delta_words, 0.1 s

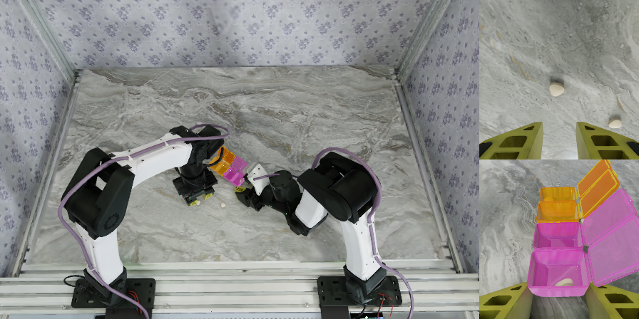R 2 951 465, -71 42 56, 62 1 78, 38. L -119 918 404, 3 99 -13, 87 4 48, 21. Camera 963, -1 87 50, 100 1 0

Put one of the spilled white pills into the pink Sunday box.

R right 0 tipaway 0 close 38 L left 9 down 13 away 7 tipaway 7 cw 7 tipleft 2 close 1
